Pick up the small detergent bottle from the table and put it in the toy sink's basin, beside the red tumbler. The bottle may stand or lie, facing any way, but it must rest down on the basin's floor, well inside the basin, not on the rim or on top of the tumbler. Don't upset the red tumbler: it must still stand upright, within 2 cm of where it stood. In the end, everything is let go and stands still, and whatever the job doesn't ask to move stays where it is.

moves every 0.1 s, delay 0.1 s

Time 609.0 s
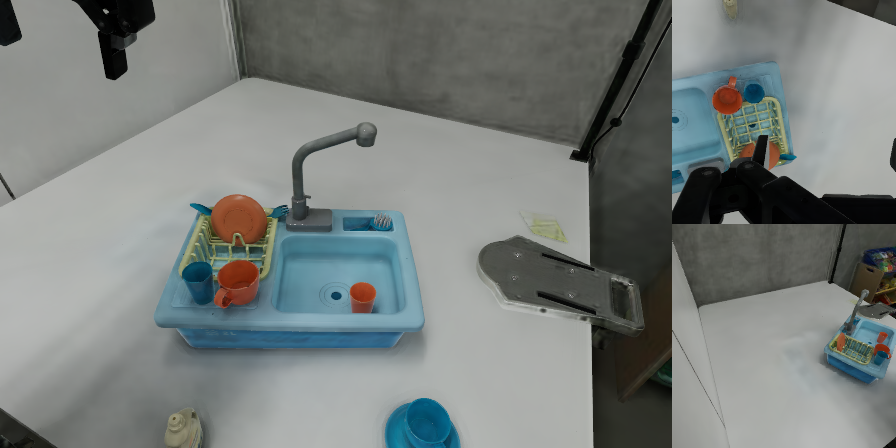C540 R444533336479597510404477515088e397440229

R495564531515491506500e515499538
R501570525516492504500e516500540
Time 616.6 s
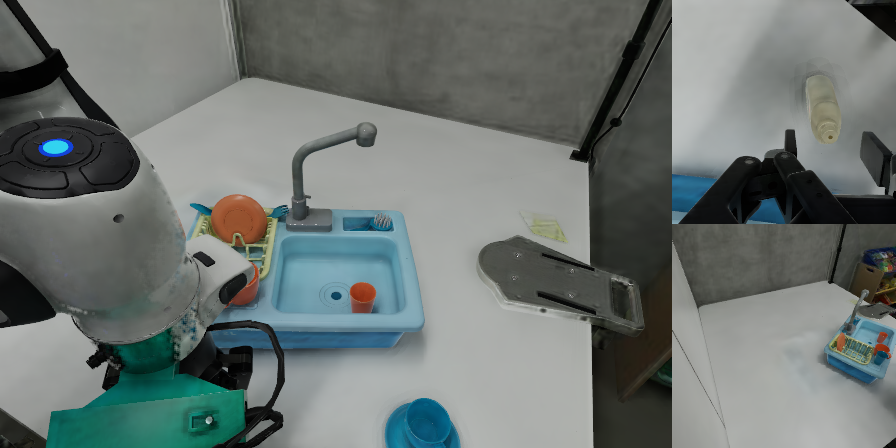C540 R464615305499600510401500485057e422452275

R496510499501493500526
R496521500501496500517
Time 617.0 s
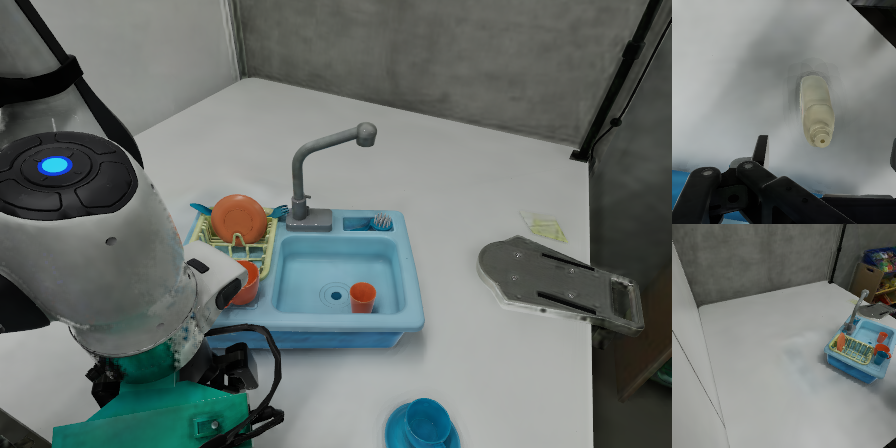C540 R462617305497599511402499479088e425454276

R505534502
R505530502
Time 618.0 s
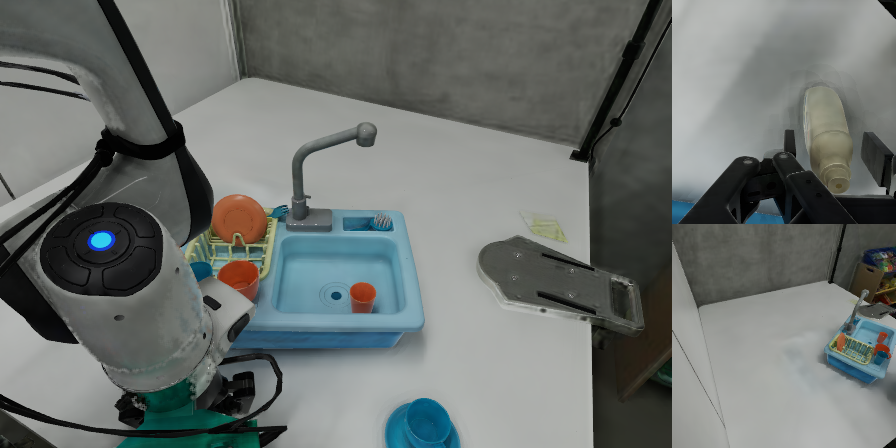C540 R462630306496599512402498479048e438465282

R503498498499499498460
R503498498499499498467
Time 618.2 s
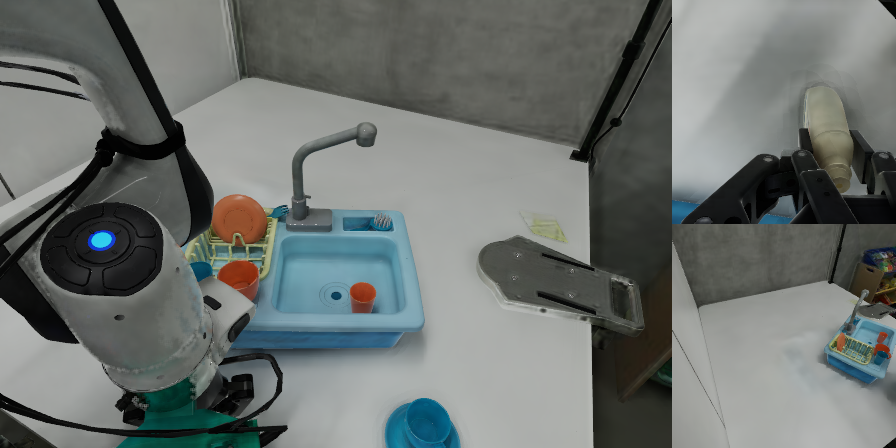C540 R462630306496599512402499478030e438465282

R502498498499500498472
R500499499499500499472
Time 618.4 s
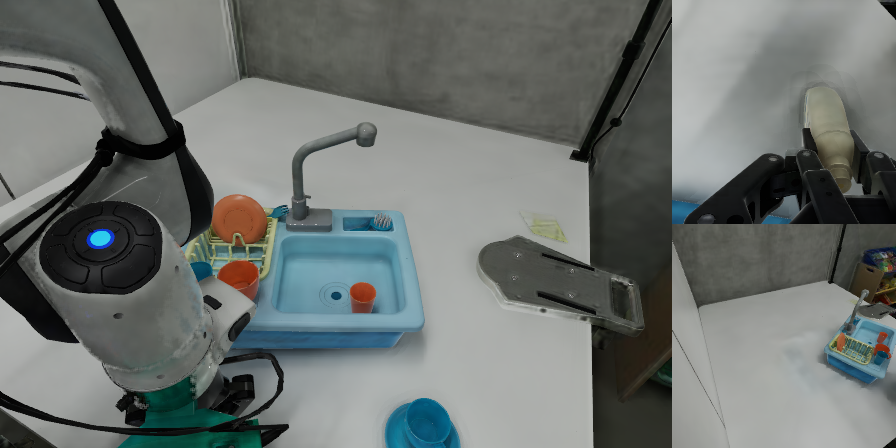C540 R463630306497599511402500478028e438465282

R499499500500500499472
hold
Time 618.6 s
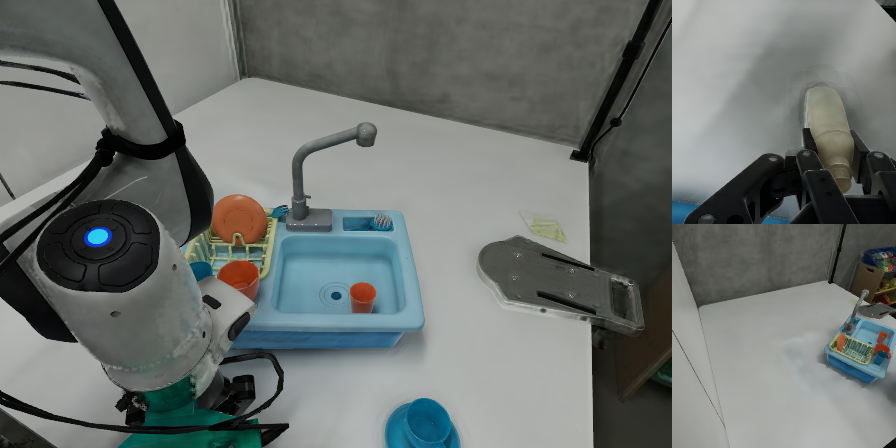C540 R463630305498599511402500478028e438465282

R499492501
R501485501
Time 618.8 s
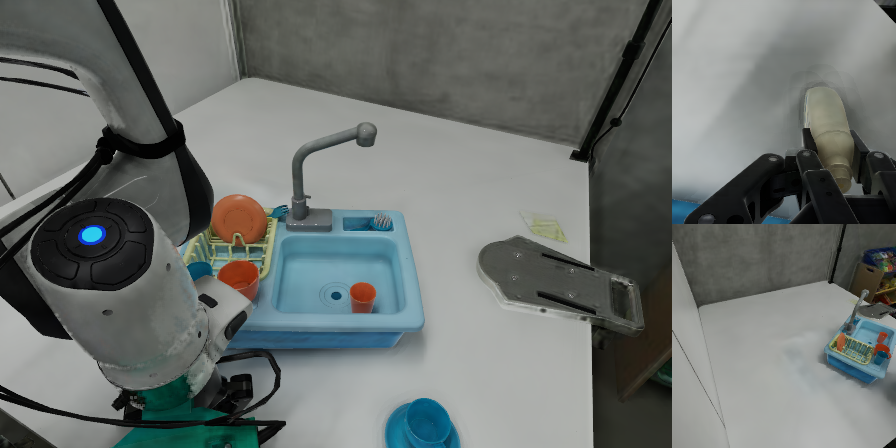C540 R462630306498599511403501478028e438465282

R504468502
R504452501
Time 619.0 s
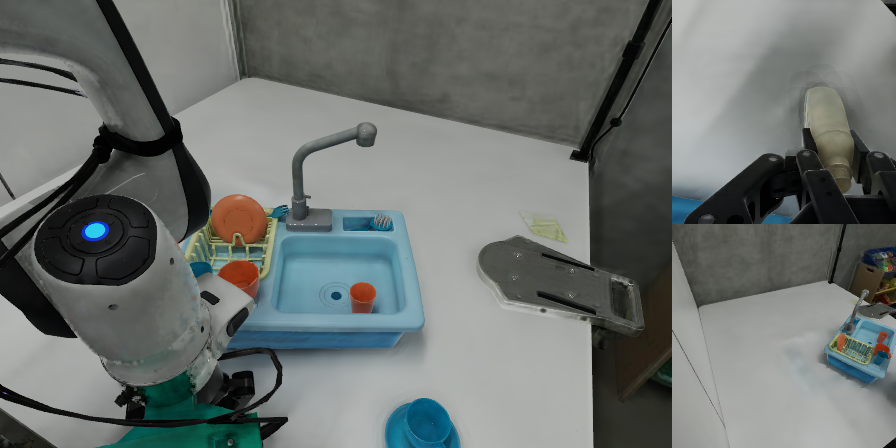C540 R464629306499599511403501477028e437464282

R506440506
R503433511501501503490
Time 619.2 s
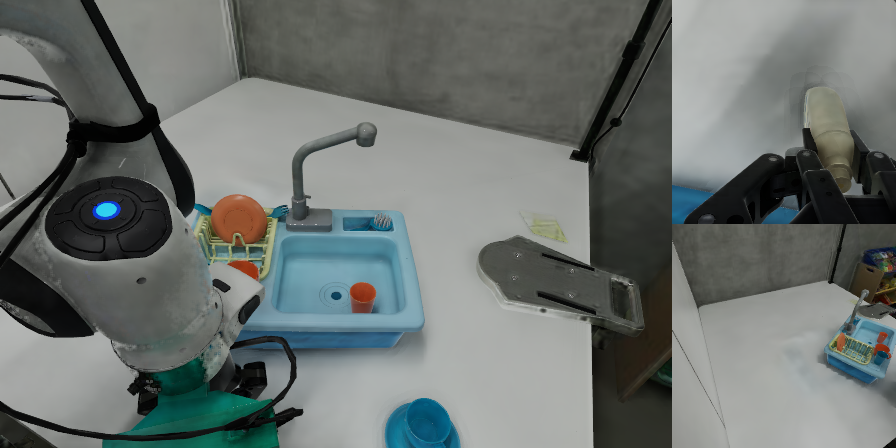C540 R468625307501600510403503477028e433461281

R495447508501502504490
R487465501501502505490
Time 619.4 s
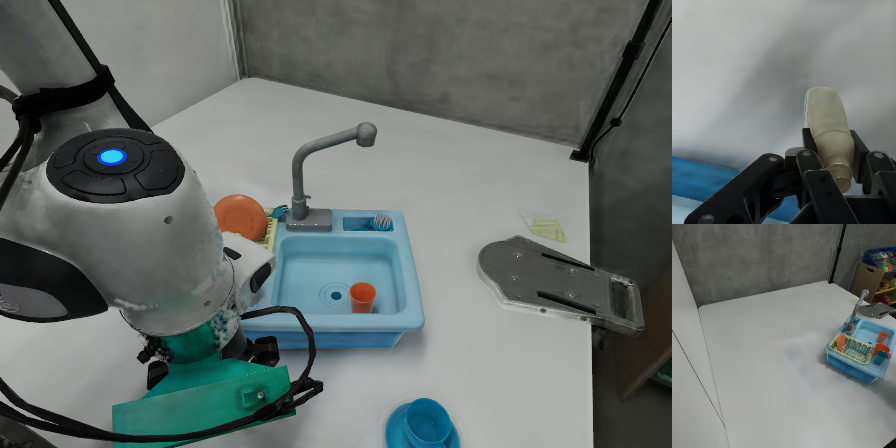C540 R472616311502599511403505476028e426456278

R483483493500502506490
R484494489499502506490
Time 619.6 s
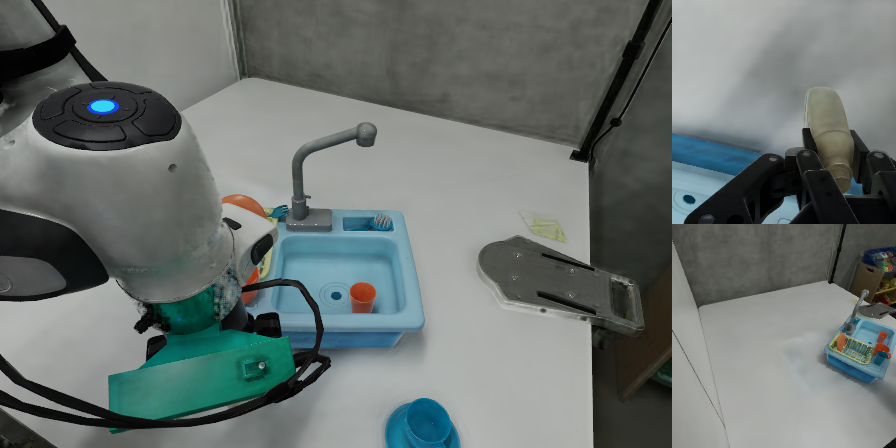C540 R472611312502599512403505477028e422452275

R486497490499501505490
R487497492499501504490
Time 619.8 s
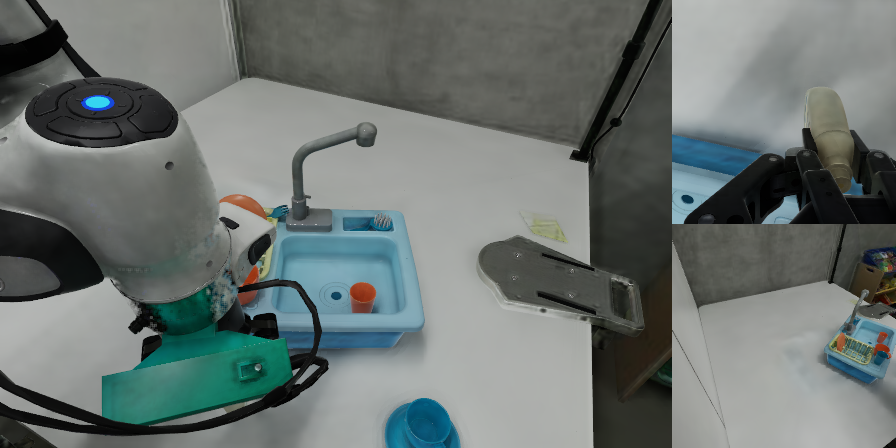C540 R471611311501599512403504477028e421451274

R489496495499501503490
R492495498
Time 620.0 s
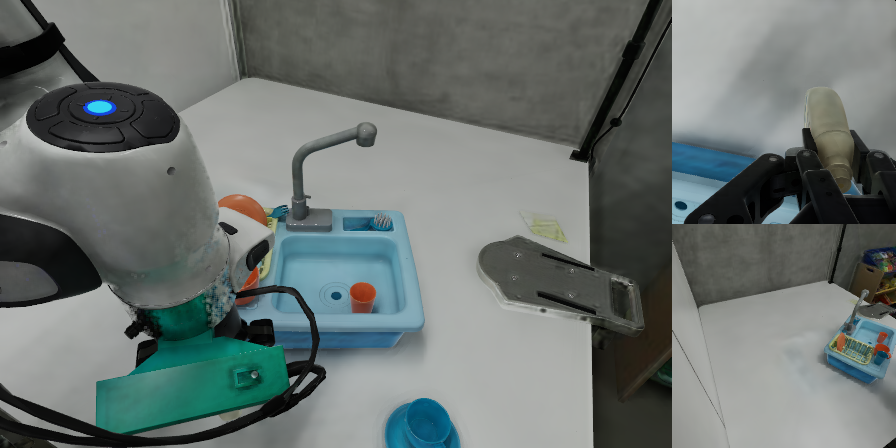C540 R469611310499599511403502478028e421451274

R496495500
R499497500
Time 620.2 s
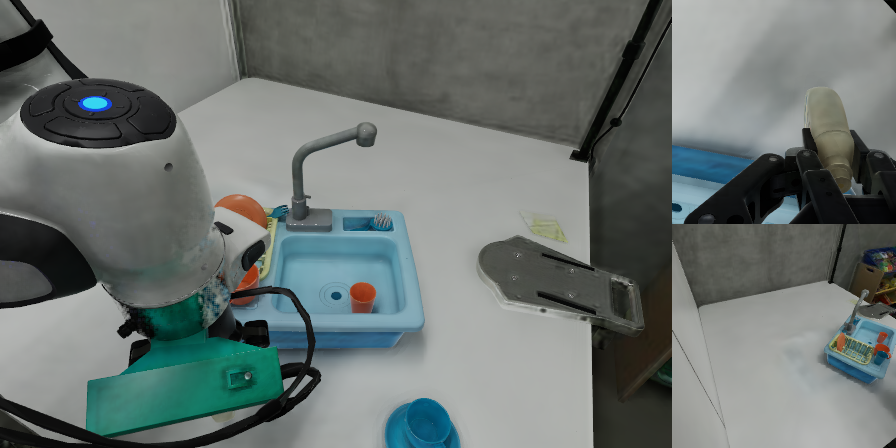C540 R468611310498599510402500478028e420451273

hold
hold
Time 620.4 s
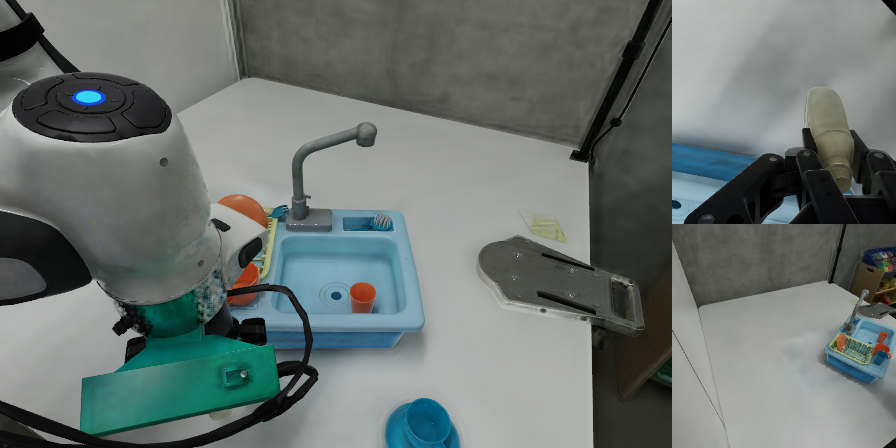C540 R467609310498599511402500478028e419450272

R502502500
R502502500
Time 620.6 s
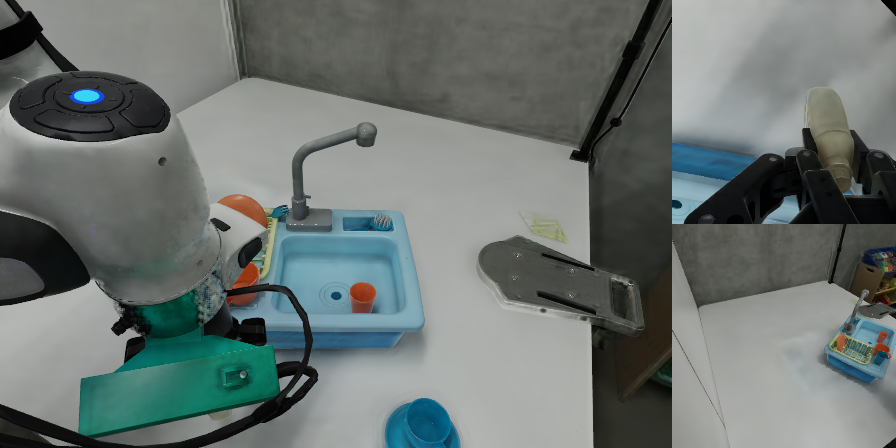C540 R467609310498599511402500478028e419450272

R502502500
R502502500
R502502500
R502502500
R502502500
R513485510
R525469519
R534461529
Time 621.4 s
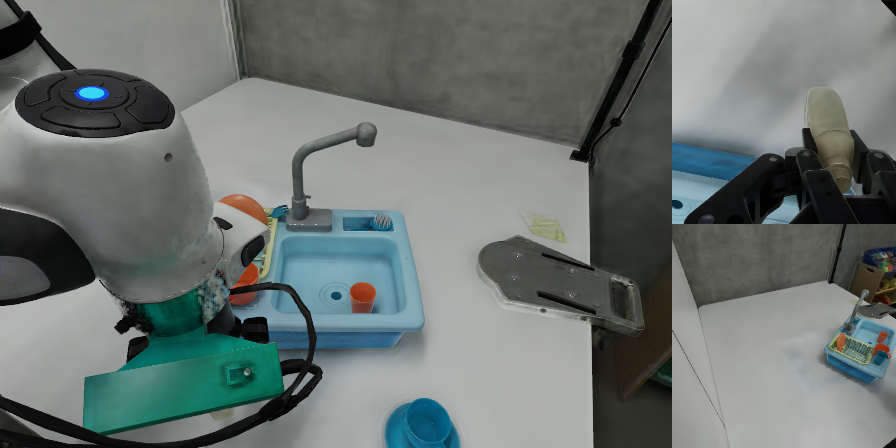C540 R469608310498600510403500477028e419449271

R536459535
R535469537
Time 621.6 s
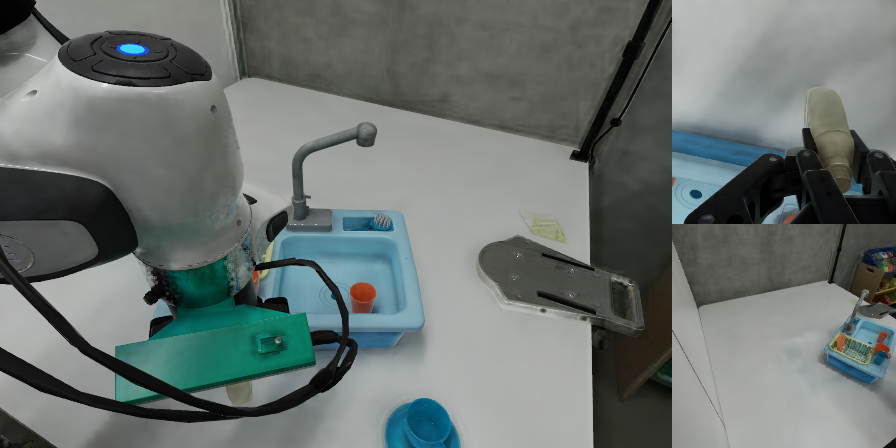C540 R475603314498600509403501477028e418449270

R535480537
R524491527
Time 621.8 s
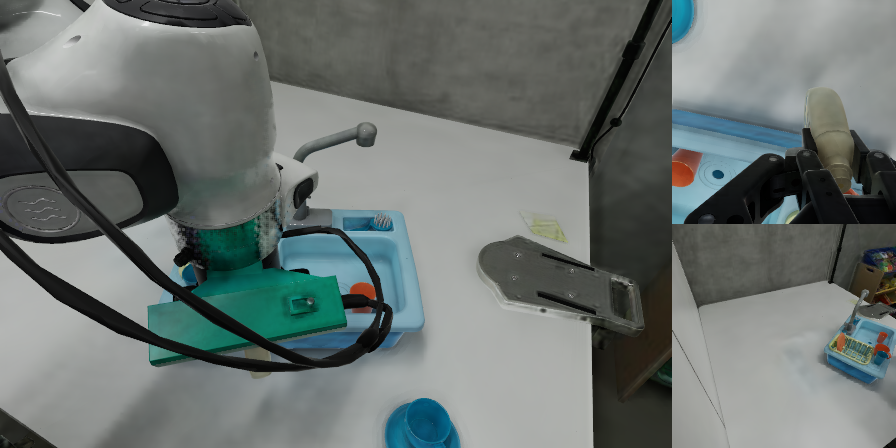C540 R480598318498599511403501478028e418448268

R523499530
R523504534
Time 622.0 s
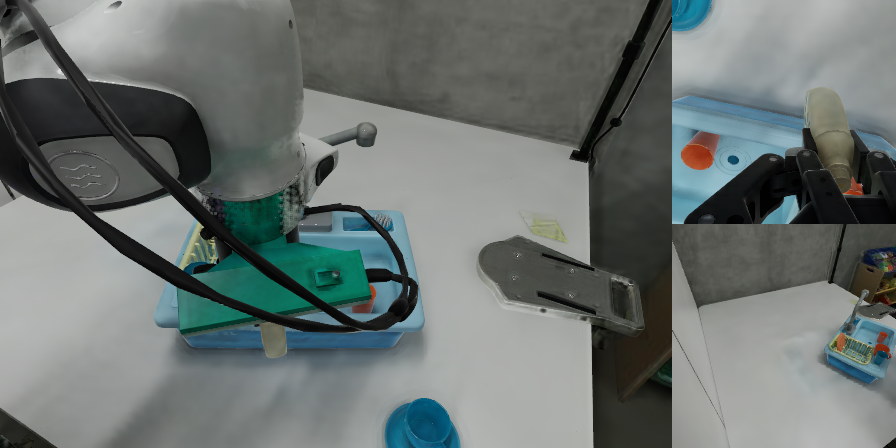C540 R484595322498599512403501478028e418448269

R522506535
R522506543
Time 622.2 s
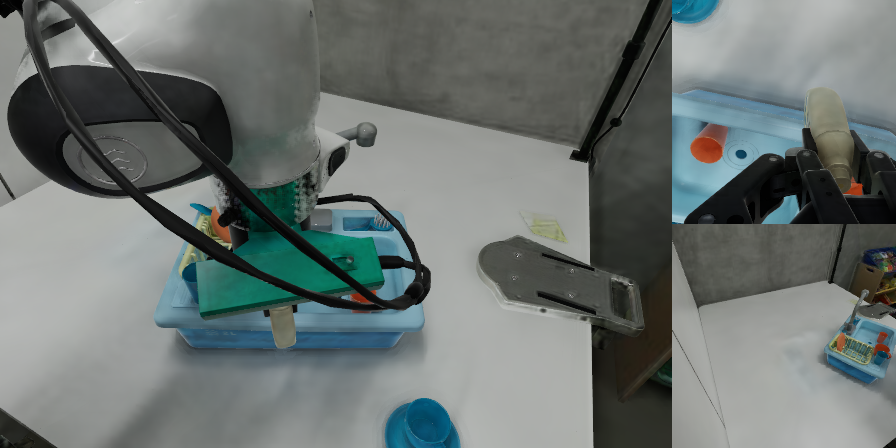C540 R487595326498599512402501478028e419450271

R519507548
R518507554
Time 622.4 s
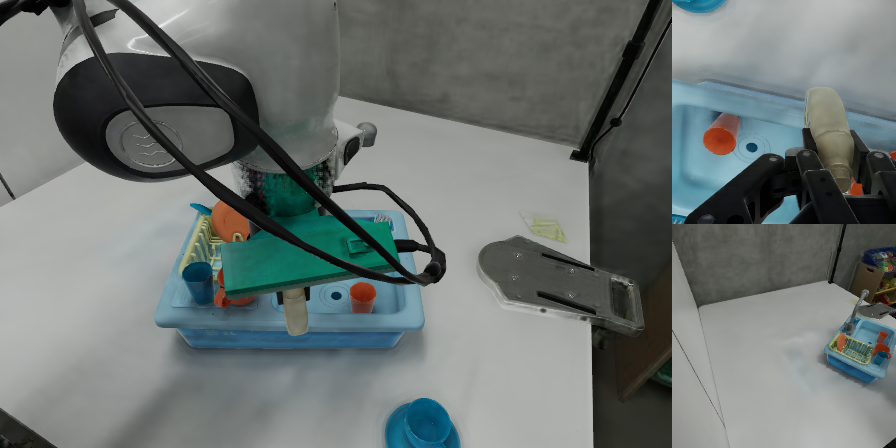C540 R490595331498599512402501478028e420452275

R513508544
R511510545
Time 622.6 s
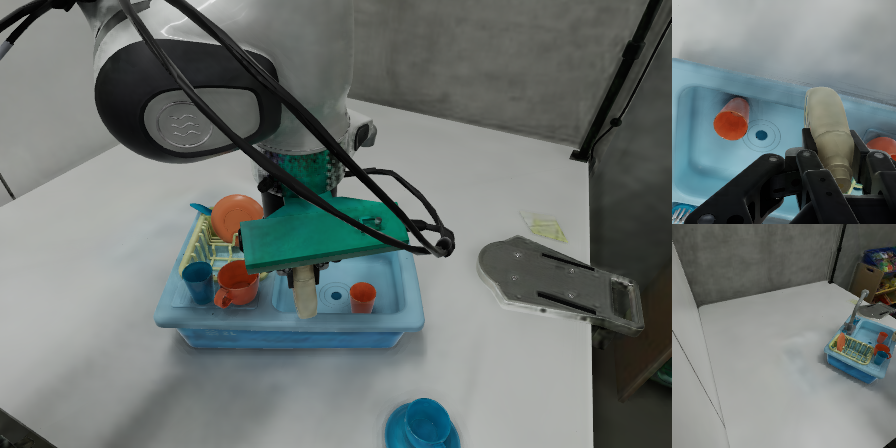C540 R492595337498599512402501478028e421454278

R511511547
R509511543
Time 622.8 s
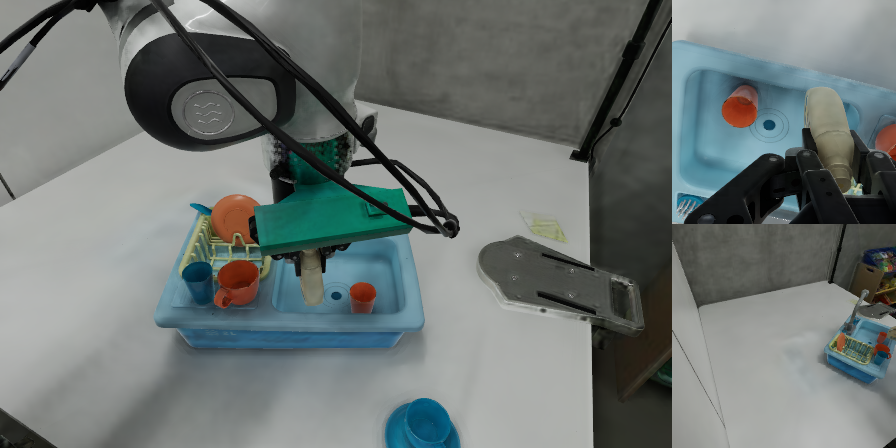C540 R494595342498599511402501478028e422456281

R509517545
R509525546
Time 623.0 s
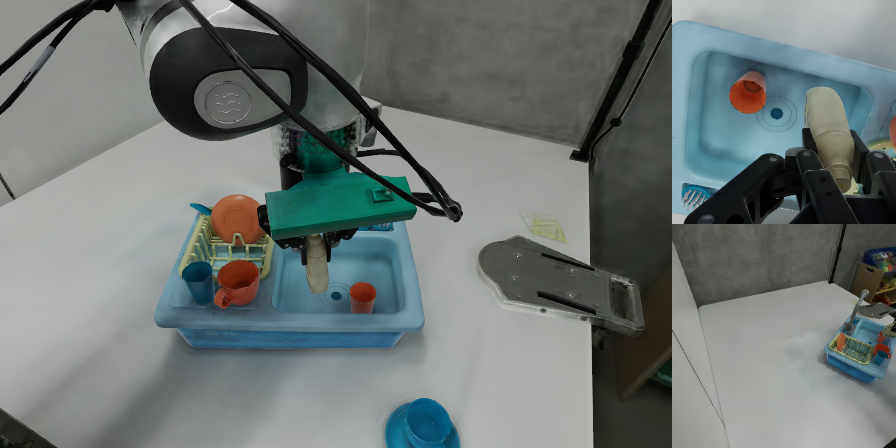C540 R496596347498599511403501478028e423459285

R506523537
R505533533
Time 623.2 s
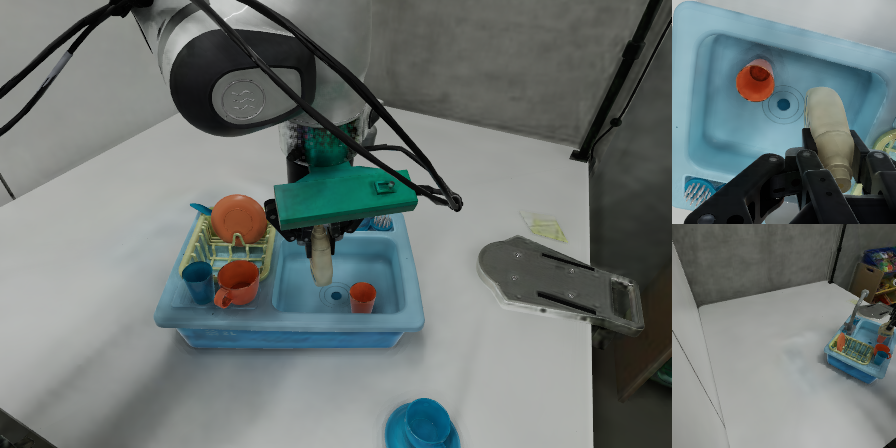C540 R497598352499599511403501477028e424462288

R504538529
R503537526
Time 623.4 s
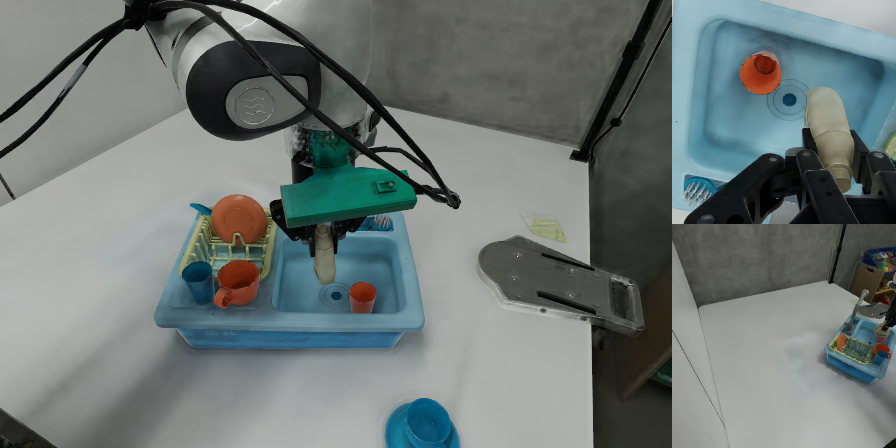C540 R498601355499600509403501477028e425465291

R502536522
R502533518503501502490
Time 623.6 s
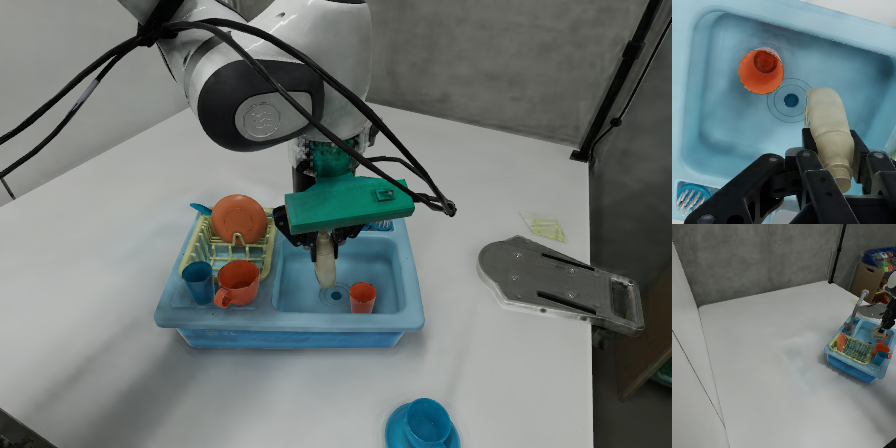C540 R498606357499600508403501477028e426468294

R501529516503501501490
R502525515503501500490
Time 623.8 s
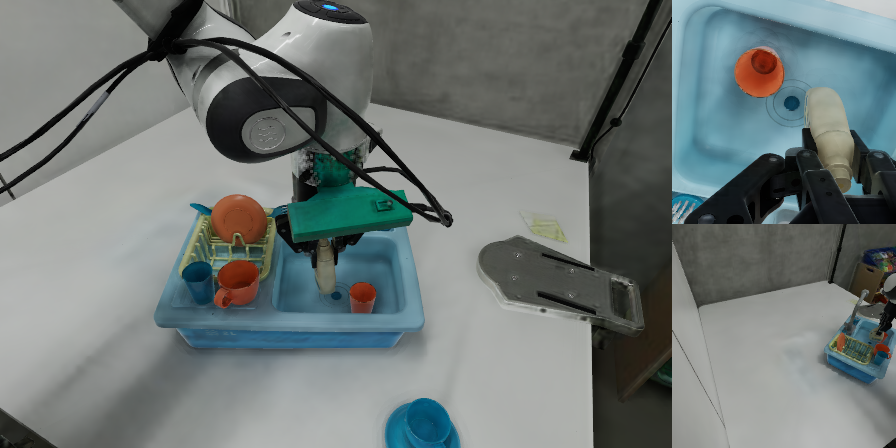C540 R498610358498600508403500477028e427471296

R502521514504501500490
R501519514504500500490
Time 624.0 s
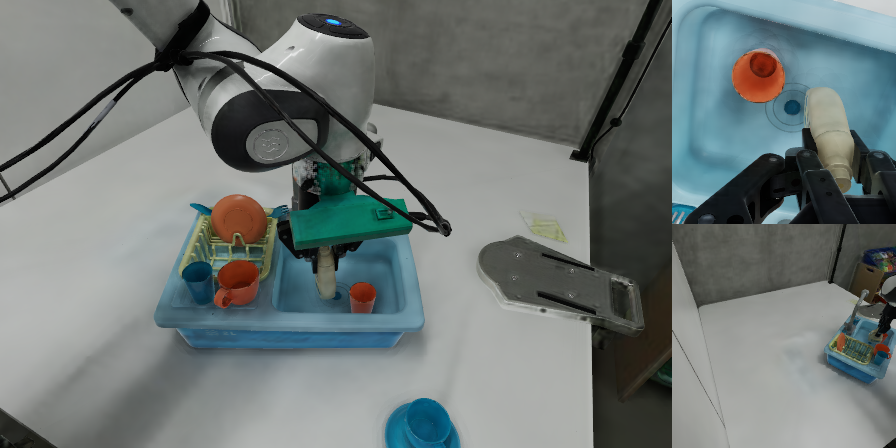C540 R498613358497600507403499478028e428473297

R500518514504500500490
R501517513504500499490
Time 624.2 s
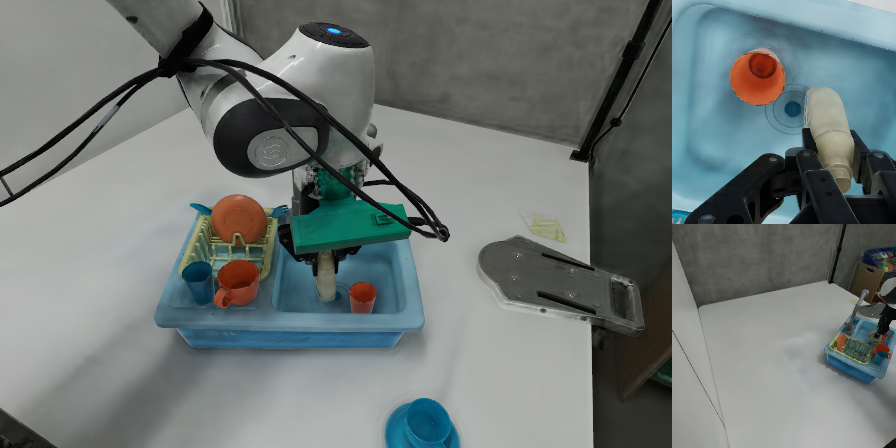C540 R498614358497600508402499478028e429474298

R501517513504500499490
R500515513504500499490
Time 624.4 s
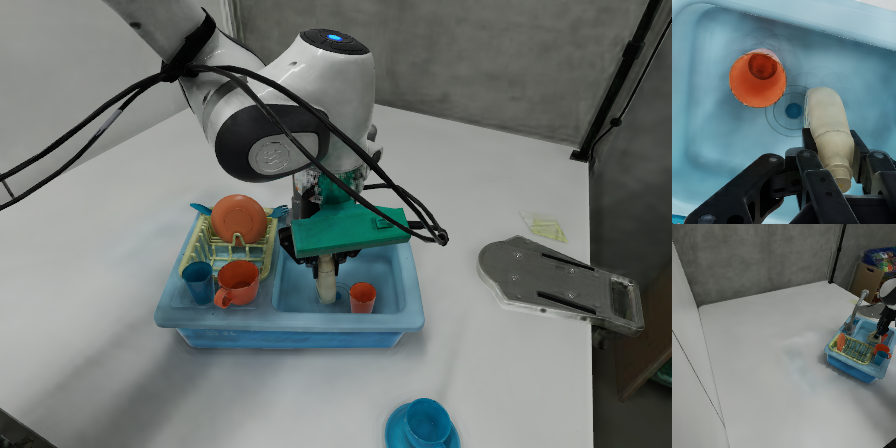C540 R498616358497600508402499478028e430475298

R500512512503500500490
R500510512503500500490
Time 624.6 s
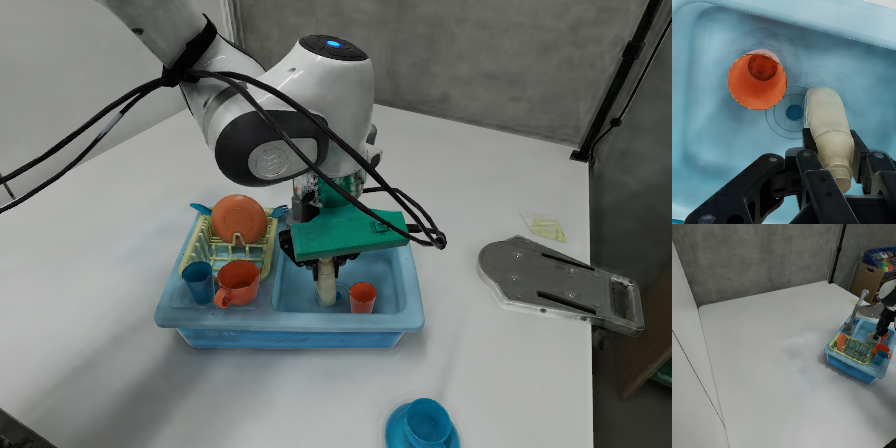C540 R498617358497600508402499478028e430476299

R500508512504500500490
R500507512504500500490
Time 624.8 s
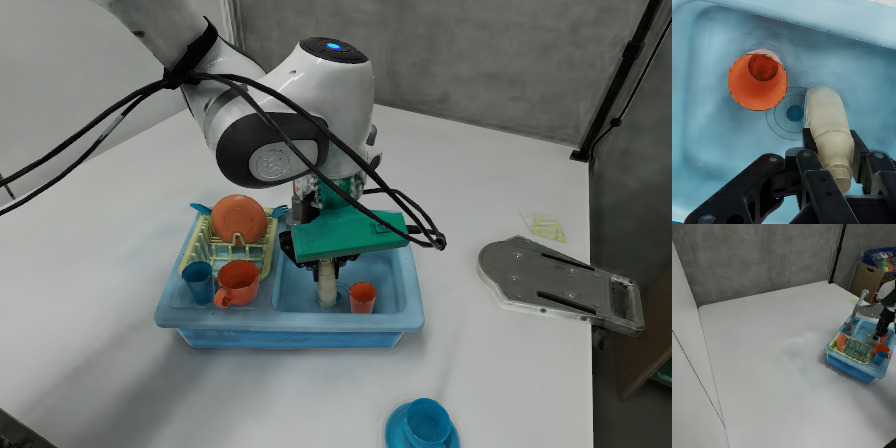C540 R498618359498600508402499478028e430477299

R499507511504500500490
R500506509
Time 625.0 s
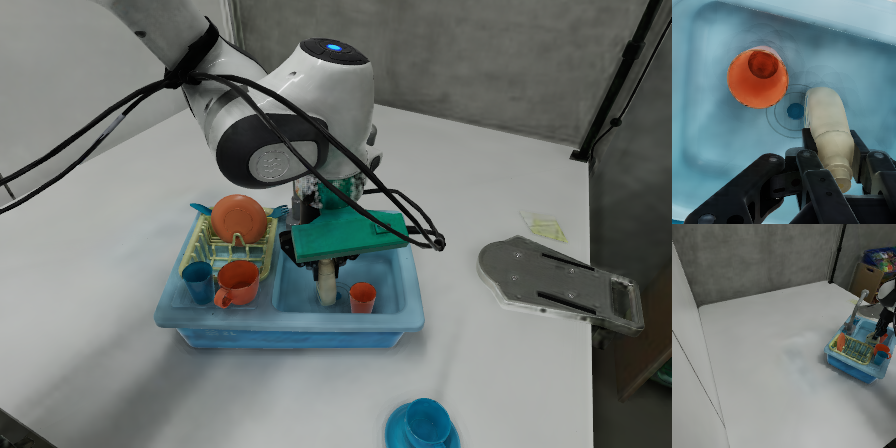C540 R498618359497600509402499478028e430477299

R500505506
R500503504
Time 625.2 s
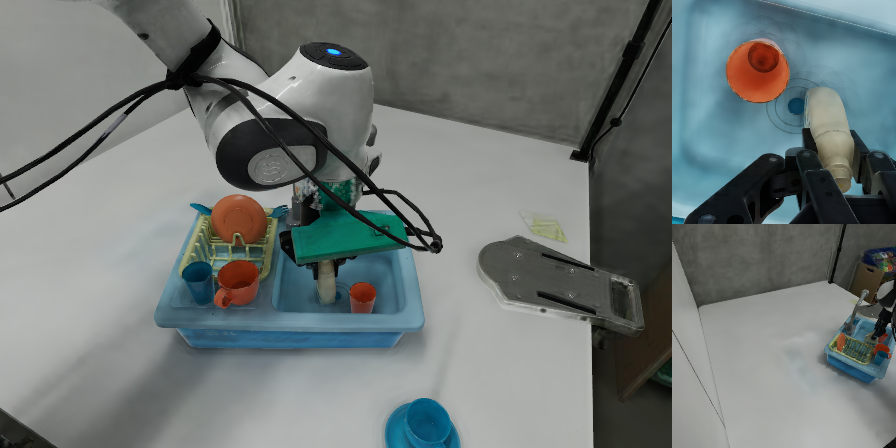C540 R498619361497599510402500478028e431478299

R500501502
hold
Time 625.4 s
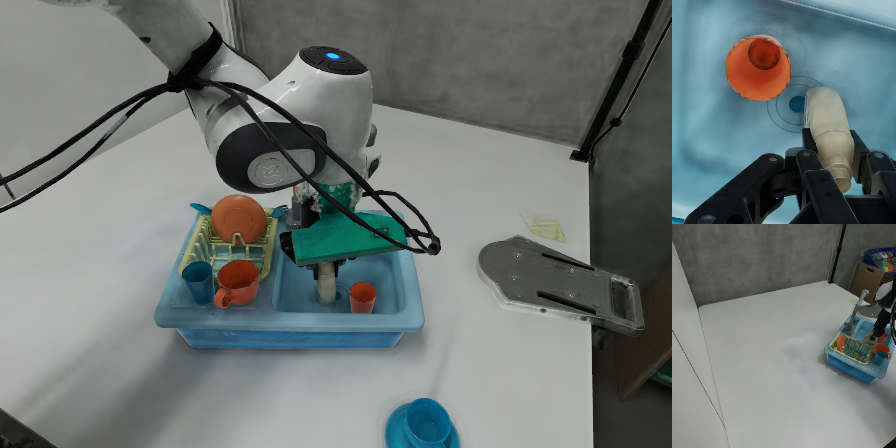C540 R498620361497599511402500478028e431478300

hold
hold
